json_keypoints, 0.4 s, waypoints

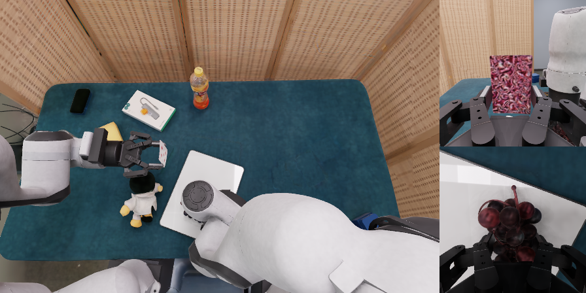R 246 38 38, 0 -2 -100, -99 -10 0, 49. L 369 182 235, 7 -100 -2, -100 -7 -2, 52. Camera 169 -7 878, 35 3 -93, 10 -100 1
{"right": {"points": [245.9, 39.6, 157.5, 280.3, 41.2, 37.4, 211.2, 34.1, 37.6]}, "left": {"points": [359.8, 301.3, 237.6, 332.7, 179.0, 234.5, 404.7, 184.3, 235.9]}}

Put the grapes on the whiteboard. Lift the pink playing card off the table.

{"right": {"points": [251.0, 49.5, 146.0, 266.4, 51.1, 26.1, 236.7, 48.6, 25.9]}, "left": {"points": [356.9, 302.7, 235.8, 349.8, 181.9, 235.6, 381.8, 184.2, 235.7]}}
